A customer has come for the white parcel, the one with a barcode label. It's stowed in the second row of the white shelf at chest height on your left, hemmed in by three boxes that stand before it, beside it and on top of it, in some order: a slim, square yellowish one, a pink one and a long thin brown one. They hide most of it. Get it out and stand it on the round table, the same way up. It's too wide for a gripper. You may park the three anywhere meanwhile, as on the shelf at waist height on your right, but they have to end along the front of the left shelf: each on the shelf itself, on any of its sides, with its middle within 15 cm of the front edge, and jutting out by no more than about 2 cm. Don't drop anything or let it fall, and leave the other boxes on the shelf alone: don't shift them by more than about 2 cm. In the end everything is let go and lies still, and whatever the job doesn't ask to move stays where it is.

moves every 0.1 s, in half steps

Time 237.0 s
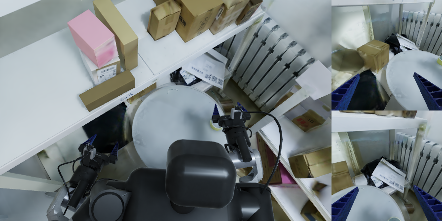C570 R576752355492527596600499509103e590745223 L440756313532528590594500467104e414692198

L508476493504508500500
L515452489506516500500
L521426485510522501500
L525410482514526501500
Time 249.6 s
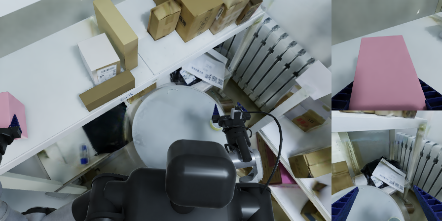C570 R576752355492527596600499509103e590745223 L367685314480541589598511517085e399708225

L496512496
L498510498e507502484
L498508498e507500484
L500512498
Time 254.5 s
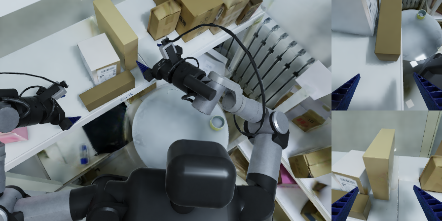C570 R485676373430523568571506571103e588689308 L419701330543580543562509422102e390673244

R474476504498508500500 L510496505
R476476506500510500500e455484511 L519480509502506498500
R470474508496516500500 L531462516504510496500
R464466502498514500500 L529460516504508496500
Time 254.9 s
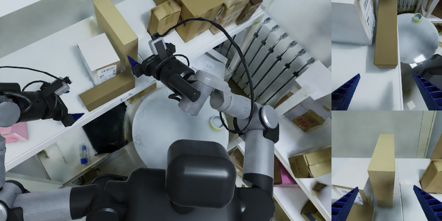C570 R479671374437524573577507564103e578685310 L424697332546578542558509419102e391670247

R476474506500512500500 L521464511504504496500
R486488503500506500500 L510480505
R496496500 L504492502
R500500502
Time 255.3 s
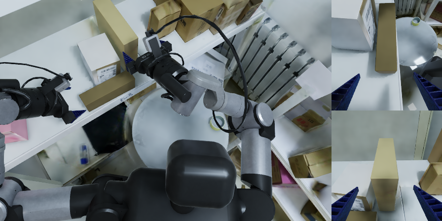C570 R477668374440524576579507561103e572682311 L426693333548577542558509419102e391669249

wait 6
R485506517 L513524511
R472514534 L528546524
R480514527 L521544517
R484510527 L521538513
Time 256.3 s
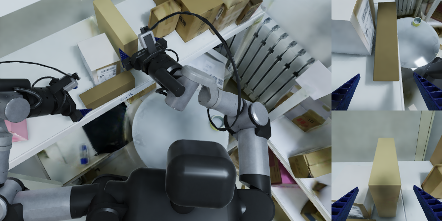C570 R472670379440524576579507561103e569682311 L430699337548576543557509419102e391669249

R478508530 L523542519
R485508521 L517534511
R487506519 L513528509
R483506521 L515528513
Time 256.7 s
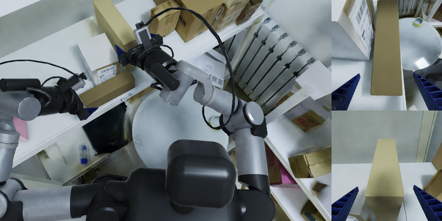C570 R468672384440524576579507561103e565682311 L434705340548576543557509419102e391668250

R485508521 L515532511
R489506519 L513526509
R491506515 L511522507
R491504511e496484500 L508518503
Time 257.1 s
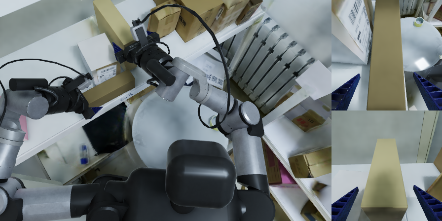C570 R466673387440524576579507561103e562681311 L436709342548577543557509419102e391668251

R495502508e498482500 L506516504
R499502508 L504514504
R497504508 L504514502
R494502506 L504514502
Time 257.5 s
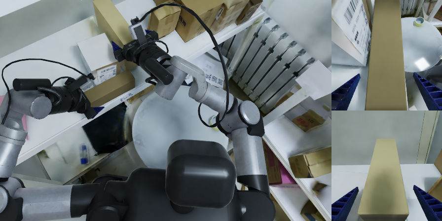C570 R465673389440524576579507560103e562679311 L437711343548577543557509419102e391667252

R494502504 L504514504
R496502504 L504512502
Re502488500 L502508500
Re504488500 L500504498
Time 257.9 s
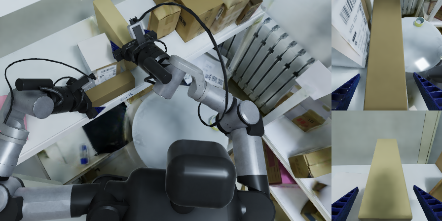C570 R464674389440524576579507561103e561678311 L438712344548577543557509419102e391667252

L498504500
L498504500
L498504498
hold
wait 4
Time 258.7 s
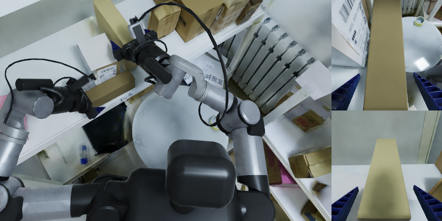C570 R464674390440525576579507561103e561678311 L438712344548577542557509419102e391667252

R500500500500500500460 L500500500500502500460
R500500500500500500460 L500500500500502500460
R500500500498500500460 L500498500498500500460
R500498500498500500460 L502498500498500500460
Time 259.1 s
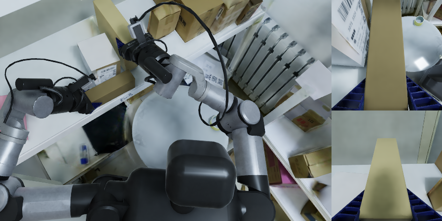C570 R464674390440525576579507561060e561677311 L438713343548577542557508418054e391667252

R500498500500500500460 L502498500500500500460
R500498500500500500460 L500498500502500500460
R506488500500500500460e508482499 L500486496502500500460
R510478501500500500460e512476499 L499476492500500500460
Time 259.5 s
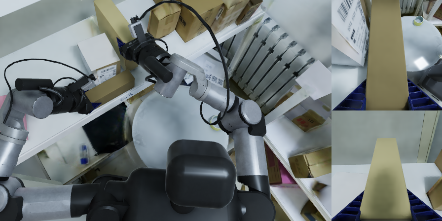C570 R465673390440526576579508560059e562676310 L438711343548577541557508418051e391667252

R516462503 L499462488
R518454503 L497454484
R514466503 L499468492
R504484502 L500488500
